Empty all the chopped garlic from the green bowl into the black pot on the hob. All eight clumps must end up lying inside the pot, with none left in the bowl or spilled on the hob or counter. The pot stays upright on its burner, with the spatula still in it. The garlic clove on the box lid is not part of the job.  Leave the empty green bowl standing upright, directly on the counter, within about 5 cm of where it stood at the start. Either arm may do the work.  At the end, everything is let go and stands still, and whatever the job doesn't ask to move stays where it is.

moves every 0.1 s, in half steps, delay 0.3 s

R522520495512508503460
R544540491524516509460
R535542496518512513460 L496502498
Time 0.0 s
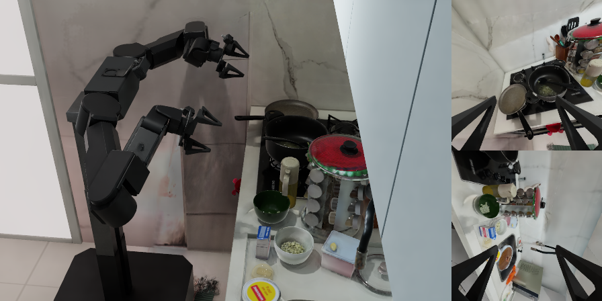C534 R499714588594535496535406496100e430711516 L524706699593535491480531407099e473699774

R538540498517512510470
R545542492525518507485e524516509
R554562492531520514500e532522512
R552562491528520515500
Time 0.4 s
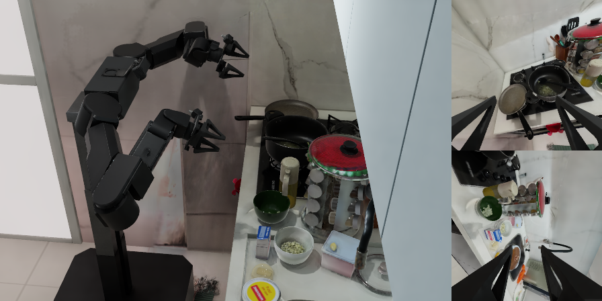C534 R505718586592538492536409480039e433715517 L524706699593535491480531407099e473699774

R552556491529520513500
R550558492529520513500
R547556493529520513500
R546554495529520513500e530522516
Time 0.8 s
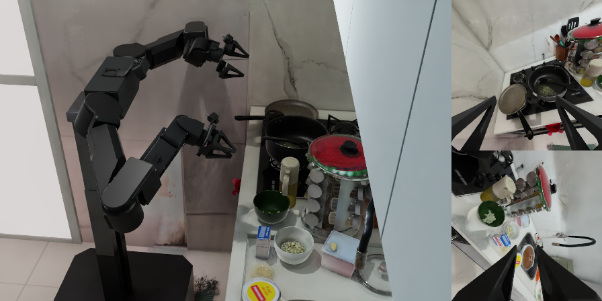C534 R515728583588547488538419455034e437719519 L524706699593535491480531407099e473699774

R544552496532520512500e528516515
R543552493529520513500
R542548495530520511500
R538552498529520513500
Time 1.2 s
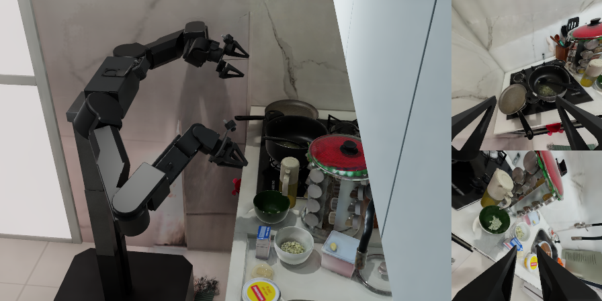C534 R523738581582556487535434434034e442725522 L524706699593535491480531407099e473699774

R535550496531522514500
R535542496533522510500e523516517
R532544497531522510500e519512515
R528548495525520512500
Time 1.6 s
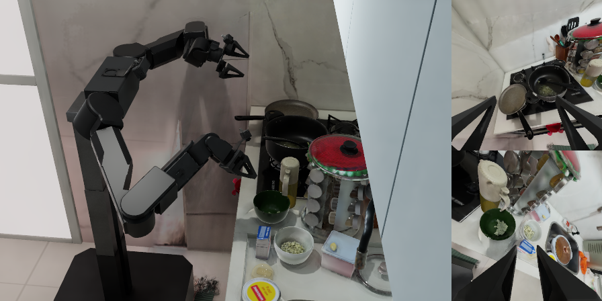C534 R530747580575565488529452417034e447730525 L524706699593535491480531407099e473699774

R530544503530518511500
R526546501532520512500
R524542496530524511500
R522540499531522510500e514520517
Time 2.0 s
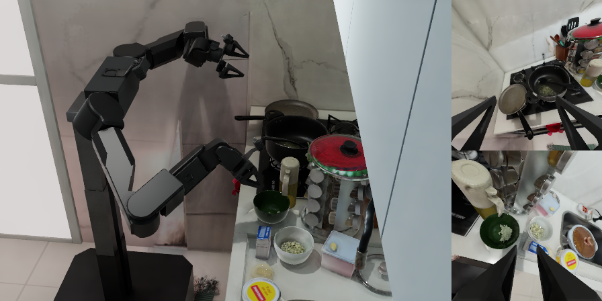C534 R535755580569572493518473406034e450733528 L524706699593535491480531407099e473699774

R515526505519512506500e511506509
R512522499513510506500
R512524503517512506500
R512528508521512507500
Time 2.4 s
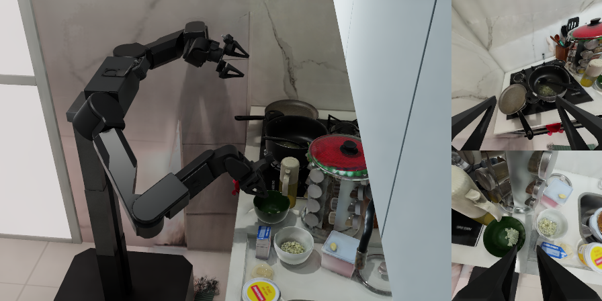C534 R539762578564577498506492400034e452738531 L524706699593535491480531407099e473699774

R508520506513508506500
R507514503511506505500
R507512503514508504500
R507516503515510505500e506506507
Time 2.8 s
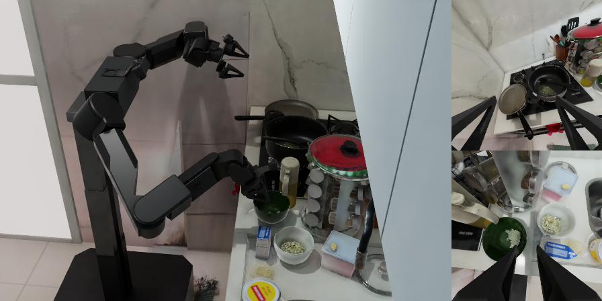C534 R540766578561579500499502400034e452740532 L524706699593535491480531407099e473699774

R506520507515508505500e506506507
R507516503511508505500
R504512506507504503500
R502508510
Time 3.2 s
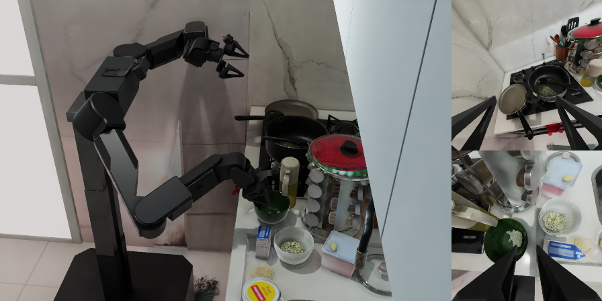C534 R541768578559580504493511401034e452742533 L524706699593535491480531407099e473699774

R501504507
R501502507
R501502507
R501502507
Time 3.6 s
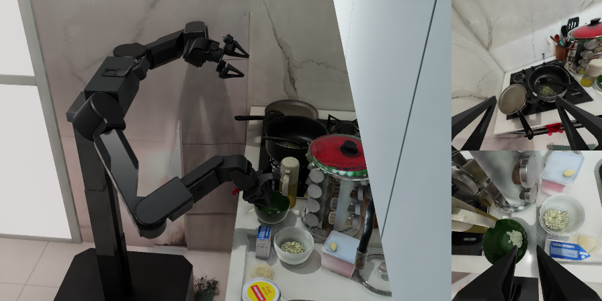C534 R542769578558581505490512401034e453742534 L524706699593535491480531407099e473699774

R502502505
hold
hold
hold
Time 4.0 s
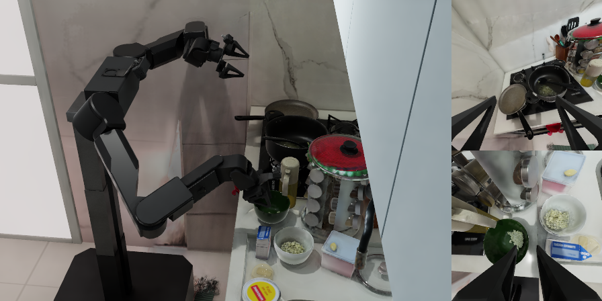C534 R542770579558581505491513401034e453743534 L524706699593535491480531407099e473699774

hold
R515526500
R529546498
R526556496
R513550495
R505540498
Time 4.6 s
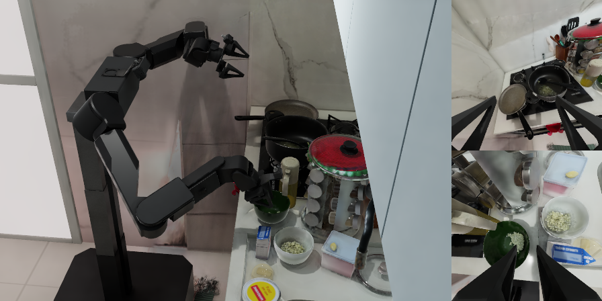C534 R545773579559580506492514401034e453744535 L524706699593535491480531407099e473699774

R501538503
R500532504
R499518502
R500514500
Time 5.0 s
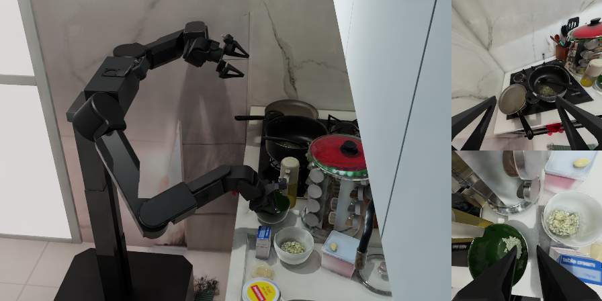C534 R547781579559581506490514401034e454747537 L524706699593535491480531407099e473699774

R499514502
R499520502
R498522504
R498520504
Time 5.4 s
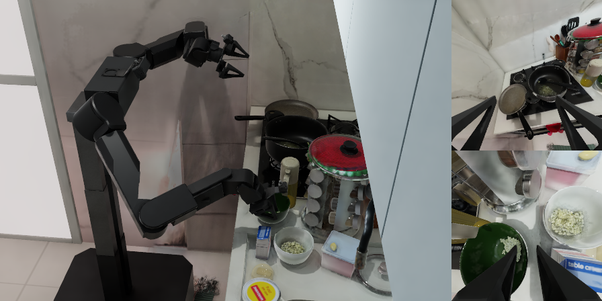C534 R548784579559581506490514401034e454749538 L524706699593535491480531407099e473699774

R498514504
R497508501
R497504501
hold
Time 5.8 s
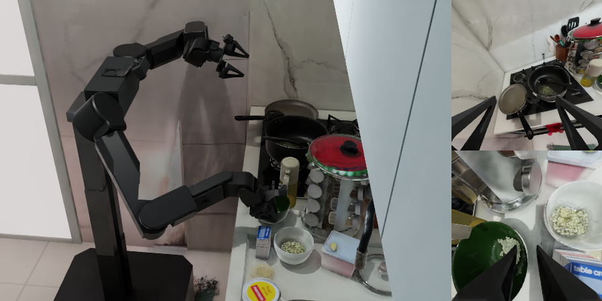C534 R548787579559581506490514402034e454750539 L524706699593535491480531407099e473699774

hold
R500502500499500502467
R498502499499500502467
R500502500498500499481
R500502500498500499492
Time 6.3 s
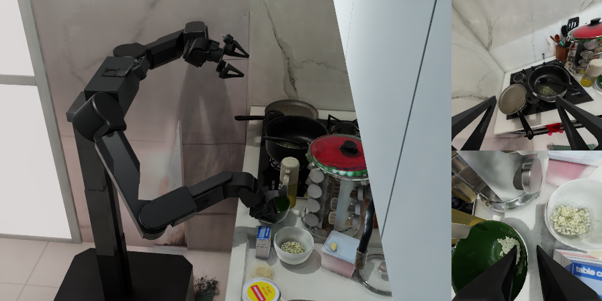C534 R548787579559581506490514402019e454750539 L524706699593535491480531407099e473699774

R499502502499500502492
R499502502499498502492
R479494493
R458488481
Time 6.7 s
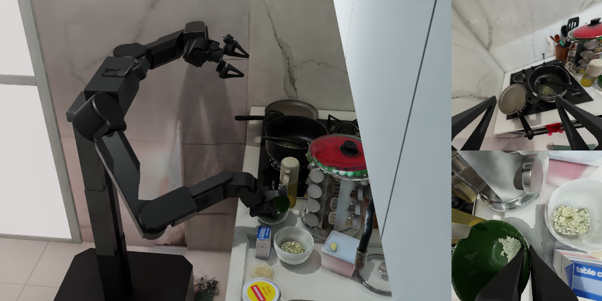C534 R548787579559581506490514401009e453750539 L524706699593535491480531407099e473699774

R449480477
R452470471
R472424480
R486376487
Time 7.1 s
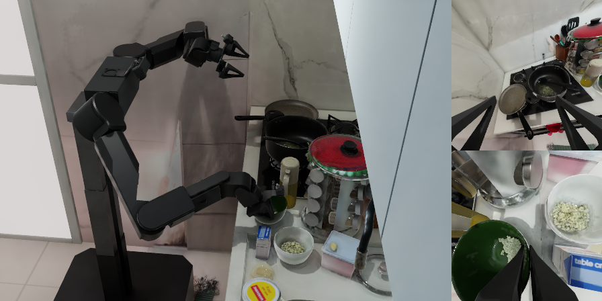C534 R542787578557582506491513401009e451749537 L524706699593535491480531407099e473699774

R509382495501500487492
R518416495501500483492
R504468495500500491492
R499484493
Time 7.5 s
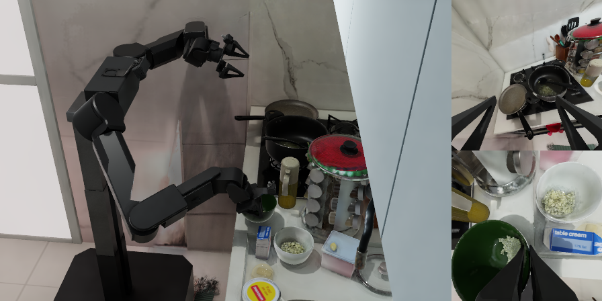C534 R538774576555583505490513401009e448745533 L524706699593535491480531407099e473699774

R502480495
R503474493501500494492
R505476494
R505480494
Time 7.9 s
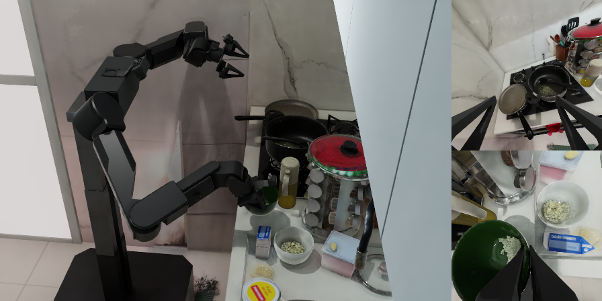C534 R537775576555583506490513401009e449744532 L524706699593535491480531407099e473699774

R503488497
R503492499
R501496498
R501496498
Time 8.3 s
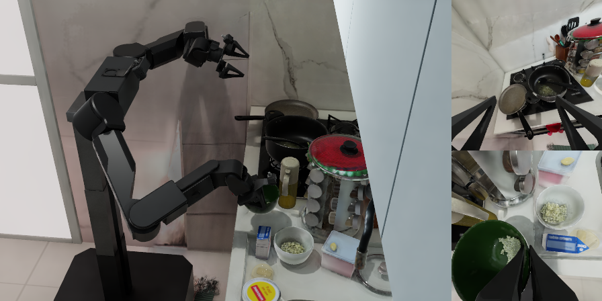C534 R538772576557582506490514401009e448743531 L524706699593535491480531407099e473699774

hold
hold
hold
hold
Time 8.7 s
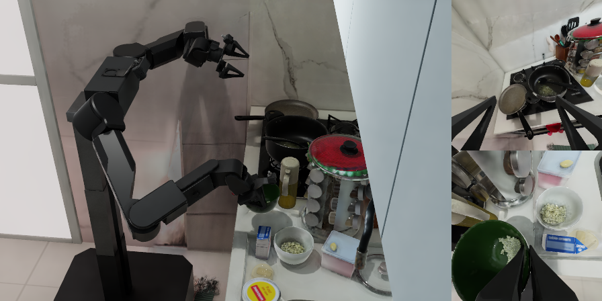C534 R538772575558582506490514401009e450742531 L524706699593535491480531407099e473699774

hold
R500458520490494493492
R500414538481488485492
R506390569475480478492
R505404586474480479492
R510430603475480482492
R515444626477478483492e589446552
R519456612482480487492e581444553
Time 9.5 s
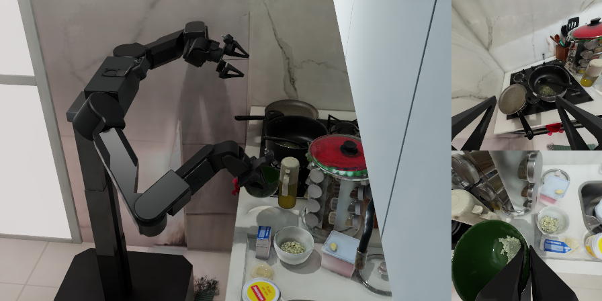C534 R539752581567574496496498400009e457734533 L524706699593535491480531407099e473699774

R521460589482484487492
R522470572483490488492
R516492556489492495492
R521492556489492495492e542458539
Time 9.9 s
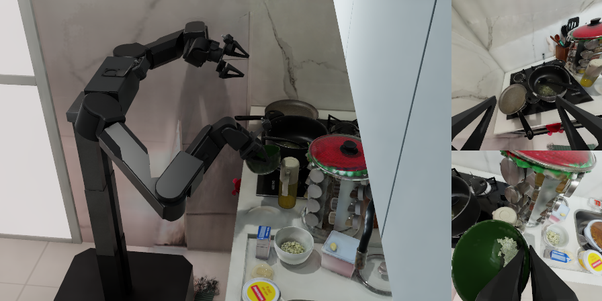C534 R542740600575565495507484401009e469725540 L524706699593535491480531407099e473699774

R529488557486494492492e545448545
R535474573481490489492
R525484560489492491492
R527496552488494492492
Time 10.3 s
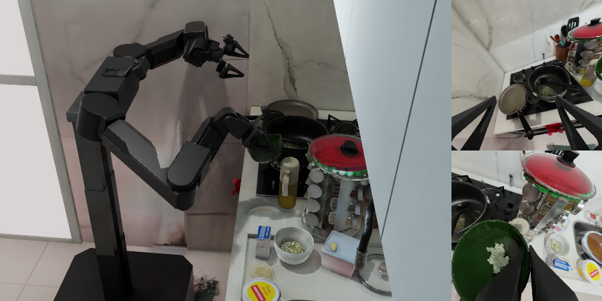C534 R545737610579561494511476404009e476719547 L524706699593535491480531407099e473699774

R535496553484494491492e535464553
R542484572483492488492e544454568
R527482556486494492492
R530490551489496491492
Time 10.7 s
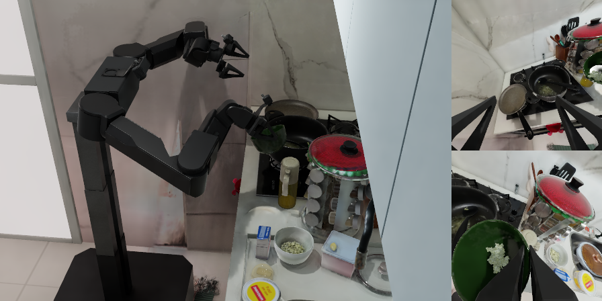C534 R550733620584555494515468407009e483712555 L524706699593535491480531407099e473699774

R539500553484494491492
R547494570482492487492
R532490554489496491492e524476557
R533492548489496491492e521476556
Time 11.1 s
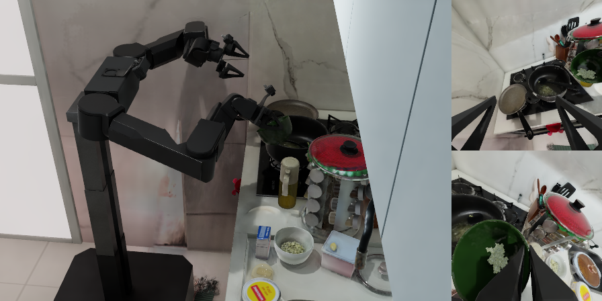C534 R555730630587549494517458411009e489706564 L524706699593535491480531407099e473699774

R539494553483494488492
R548496568482494487492
R532498554487496490492
R536496547486496487492
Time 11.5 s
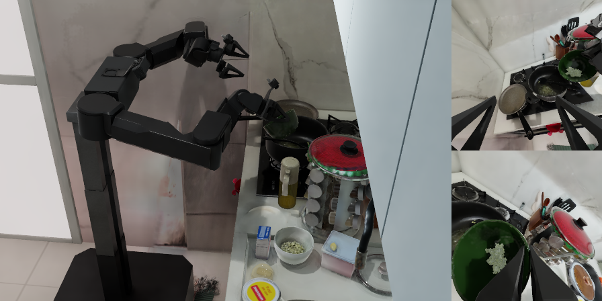C534 R562727640591542495518450415009e492703574 L524706699593535491480531407099e473699774

R543496550482494485492
R551498561479494484492
R547496574476490480492
R548496568475492478492
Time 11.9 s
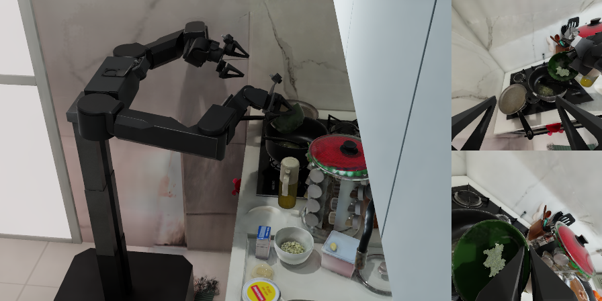C534 R568727651594535497519441422009e495702585 L524706699593535491480531407099e473699774

R538500542481496483492
R534502537478494481492
R533500544471490476492
R527502547470490475492
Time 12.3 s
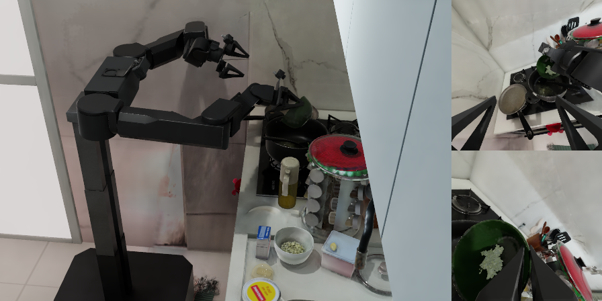C534 R576726664597523501517429432009e497702597 L524706699593535491480531407099e473699774

R517498545468488474492
R509494528470490475492
R503490517471492476492e500502513
R499490517473490477492e500504509
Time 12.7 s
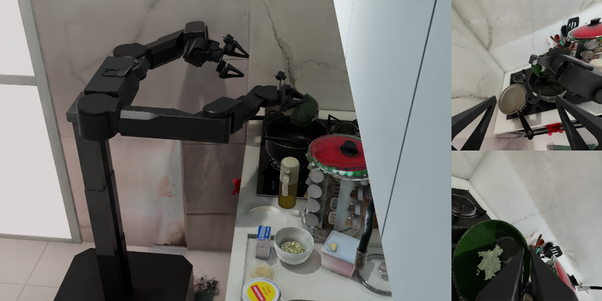C534 R580726672599508508511415448009e498702603 L524706699593535491480531407099e473699774

R498498514478492481492
R496502514474492479492
R496498514473490477492
R497492512473490477492
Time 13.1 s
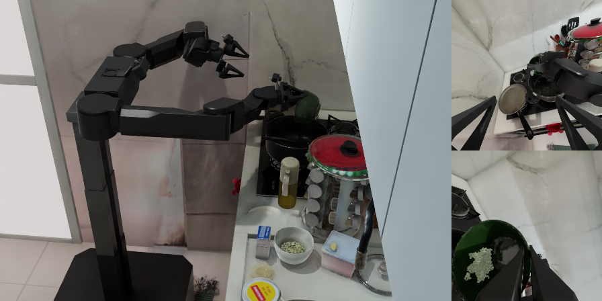C534 R579723676599495516501407464009e498701606 L524706699593535491480531407099e473699774

R498492510473492477492
R497496512473492477492
R497498512472492479492e501508498
R502498505482496485492e502516492
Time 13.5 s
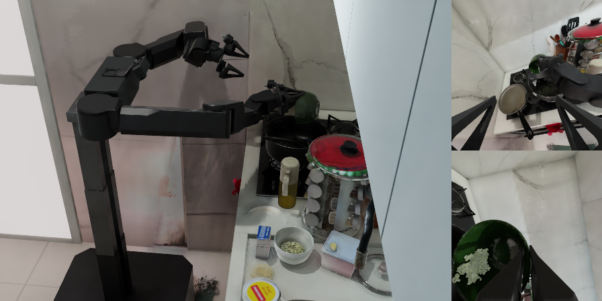C534 R577723679595484526489403480009e497700607 L524706699593535491480531407099e473699774

R503500497492498490492
R505510494482498485492
R505512494483498488492
R504506495482498485492e501514489
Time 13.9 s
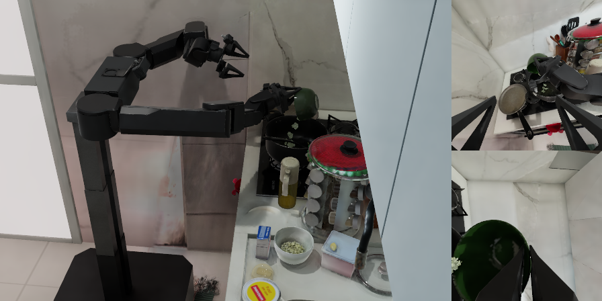C534 R574721683591477535479403492009e497700606 L524706699593535491480531407099e473699774

R502498501478496481492e501512487
R509502491489500491492
R510510487494502495492
R509510489
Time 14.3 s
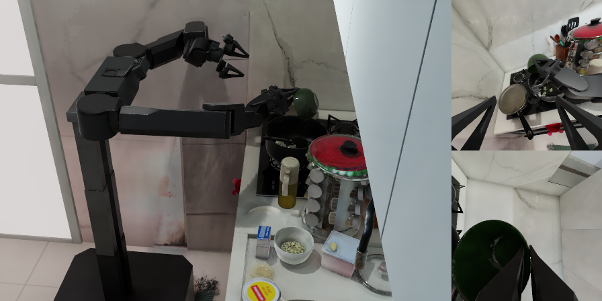C534 R573722685586474543469405503009e498700605 L524706699593535491480531407099e473699774

R509510491
R509510491
R508510493
R507510494
